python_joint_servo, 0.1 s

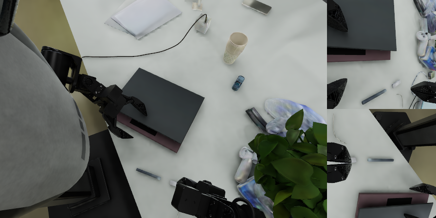R joints -91 -64 129 -106 -5 -22 47, 258 -192 78, -29 43 -86, 67 73 14, 0. L joints 46 21 -18 -136 -18 32 -26, 209 44 40, 48 -58 -66, -77 -64 0, 92. Camera 205 -188 706, 15 37 -92, 93 -37 0
right.servo_j([-1.586, -1.125, 2.249, -1.851, -0.094, -0.385, 0.812])
right.gripper.move(0.000)
left.servo_j([0.798, 0.368, -0.310, -2.378, -0.307, 0.551, -0.449])
left.gripper.move(0.092)

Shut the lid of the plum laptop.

left.servo_j([0.795, 0.365, -0.310, -2.349, -0.300, 0.527, -0.441])
